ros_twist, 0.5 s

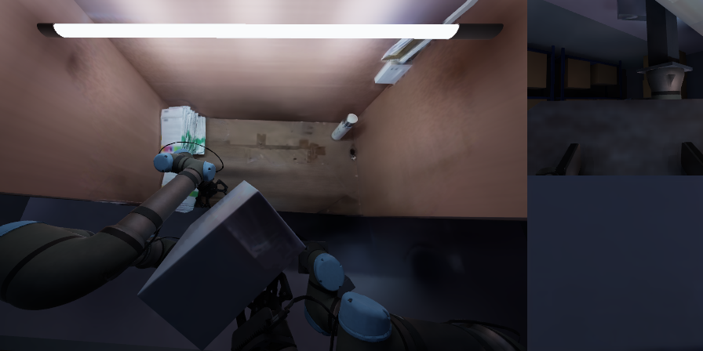R 48 -19 406, 55 35 -76, 63 -77 11, 87. L 249 170 170, -71 -65 -26, 68 -74 0, 87. Camera 214 -48 895, 25 3 -97, 4 -100 -2

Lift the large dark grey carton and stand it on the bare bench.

right_twist: {linear: {x: 0.067, y: 0.013, z: 0.006}, angular: {x: -0.04, y: -0.02, z: 0.18}}
right_gripper: {position: 0.087}
left_twist: {linear: {x: 0.029, y: 0.053, z: 0.003}, angular: {x: 0.00, y: 0.01, z: 0.20}}
left_gripper: {position: 0.087}
